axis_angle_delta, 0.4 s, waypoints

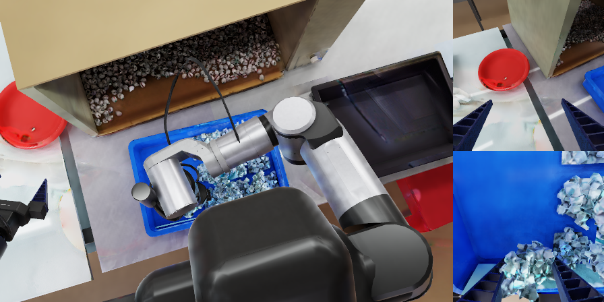R 198 85 46, -5 1 -100, -4 -100 -1, 59. L 348 414 199, 76 -32 -57, -39 -92 -1, 103. Camera 134 1 1095, 16 -5 -99, -29 -96 0

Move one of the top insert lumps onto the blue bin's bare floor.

right position: -0.7 -2.1 -1.9; rotation: -0.66 0.36 -0.66 0.5; gripper: 1.9
